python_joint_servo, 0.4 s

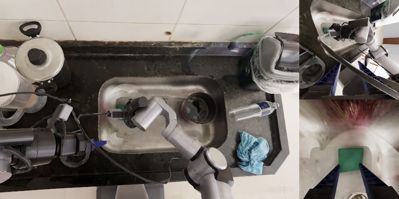R joints -54 -19 47 -68 -51 69 -136, 428 -3 19, 11 34 -93, 99 1 12, 58. L joints -35 61 -3 -126 103 84 37, 302 91 340, 9 -70 -71, -12 -72 69, 57. Camera 306 2 1004, 18 -11 -98, -4 -99 11
right.servo_j([-0.943, -0.338, 0.812, -1.184, -0.884, 1.205, -2.376])
right.gripper.move(0.058)
left.servo_j([-0.617, 1.061, -0.047, -2.198, 1.793, 1.474, 0.650])
left.gripper.move(0.057)

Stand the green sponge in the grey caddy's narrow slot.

right.servo_j([-0.968, -0.381, 0.821, -1.261, -0.920, 1.247, -2.324])
right.gripper.move(0.045)
left.servo_j([-0.805, 0.948, -0.275, -1.958, 1.651, 1.502, 0.761])
left.gripper.move(0.056)
